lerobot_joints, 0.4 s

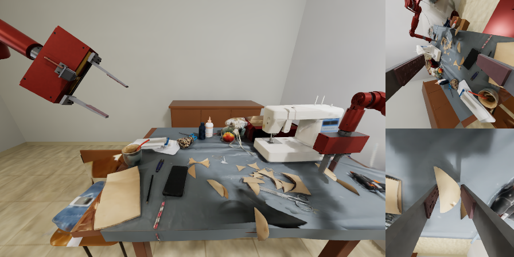R joints 19 64 -34 -14 118 100 -20, 567 -576 43, 0 0 -100, 9 -100 0, 37. L joints -62 56 50 -58 -5 -92 -41, 462 228 361, 6 -80 -60, -33 55 -77, 94. Torso joints 480. Base. Camera 99 0 426, 92 1 -38, 2 -100 0
{"right_j1.pos": 19.1, "right_j2.pos": 63.7, "right_j3.pos": -34.0, "right_j4.pos": -14.4, "right_j5.pos": 118.4, "right_j6.pos": 100.3, "right_j7.pos": -19.5, "right_grip.pos": 39, "left_j1.pos": -61.9, "left_j2.pos": 56.5, "left_j3.pos": 50.3, "left_j4.pos": -57.8, "left_j5.pos": -5.1, "left_j6.pos": -91.6, "left_j7.pos": -41.0, "left_grip.pos": 100, "t1.pos": 480.1, "forward.pos": 0.0, "left.pos": 0.0, "turn_left.pos": 0.0}

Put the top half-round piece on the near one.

{"right_j1.pos": 18.8, "right_j2.pos": 63.7, "right_j3.pos": -34.4, "right_j4.pos": -14.8, "right_j5.pos": 118.9, "right_j6.pos": 99.8, "right_j7.pos": -19.5, "right_grip.pos": 28, "left_j1.pos": -61.9, "left_j2.pos": 56.5, "left_j3.pos": 50.3, "left_j4.pos": -57.8, "left_j5.pos": -5.1, "left_j6.pos": -91.6, "left_j7.pos": -41.0, "left_grip.pos": 100, "t1.pos": 480.1, "forward.pos": 0.0, "left.pos": 0.0, "turn_left.pos": 0.0}
